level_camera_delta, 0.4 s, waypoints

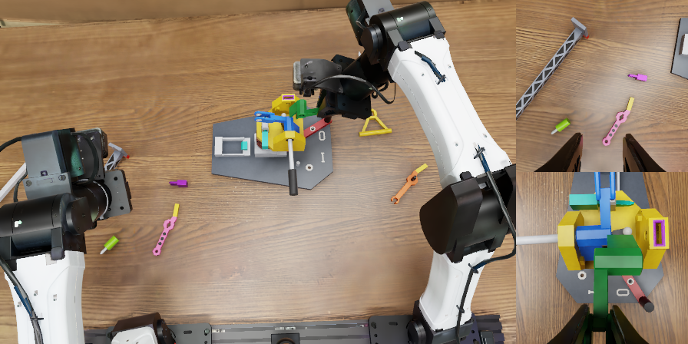R 92 700 358, -44 90 -2, 1 3 100, 15. L -265 663 203, -8 90 43, 98 0 18, 28. Camera 900, -3 94 33, 100 4 0

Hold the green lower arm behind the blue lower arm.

R496498505503499500485 L500500501500500500499
